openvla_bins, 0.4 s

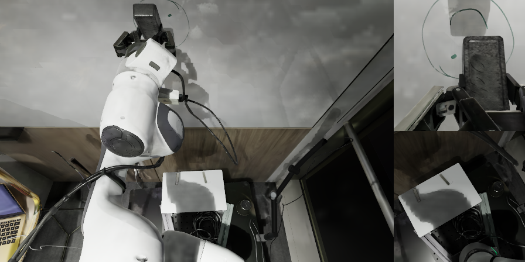R -119 -261 538, 0 -82 58, -100 0 0, 51. Camera 1054, 0 -54 -84

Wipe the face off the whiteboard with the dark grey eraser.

128 128 128 127 128 128 31
